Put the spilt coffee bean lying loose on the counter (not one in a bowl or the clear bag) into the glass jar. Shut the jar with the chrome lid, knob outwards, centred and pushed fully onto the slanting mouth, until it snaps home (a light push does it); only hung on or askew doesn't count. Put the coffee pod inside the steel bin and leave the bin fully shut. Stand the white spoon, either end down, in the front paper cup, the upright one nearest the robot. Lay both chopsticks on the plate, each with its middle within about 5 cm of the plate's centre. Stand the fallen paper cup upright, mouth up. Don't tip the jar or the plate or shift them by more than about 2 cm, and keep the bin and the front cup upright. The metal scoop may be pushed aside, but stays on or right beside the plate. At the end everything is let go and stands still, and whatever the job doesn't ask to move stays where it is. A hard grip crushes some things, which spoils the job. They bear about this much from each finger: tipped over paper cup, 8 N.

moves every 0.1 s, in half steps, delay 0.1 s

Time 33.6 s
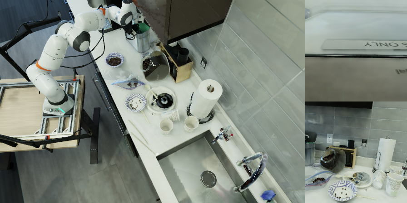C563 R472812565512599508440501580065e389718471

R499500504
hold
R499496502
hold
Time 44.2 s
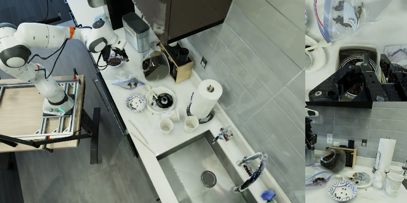C563 R461777475532595508479499598024e343676415

R542528436512550528500
R552536442510548530500
R561542448510548530500
R568544451510546530500
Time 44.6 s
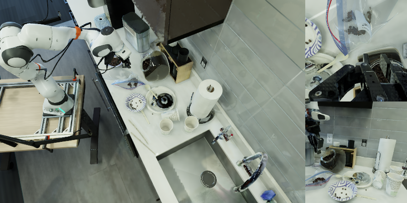C563 R465781463522597508504491600024e347677417

R570544455510546530500
R572546456512546528500
R573544457512546528500
R573546457512546528500
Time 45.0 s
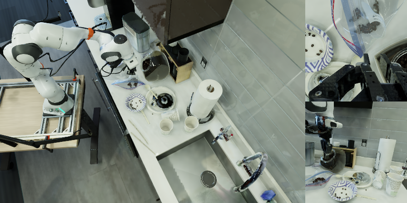C563 R474787454512599509528488595024e358678423

R575544458512546528500
R575546458512544528500
R577546459512544528500
R577546462513544529500
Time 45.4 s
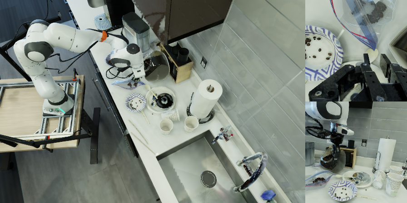C563 R483793445503599512551488585024e370683428

R577546462514544528500
R579548463514546528500
R578546465516544526500
R561536480512532521500
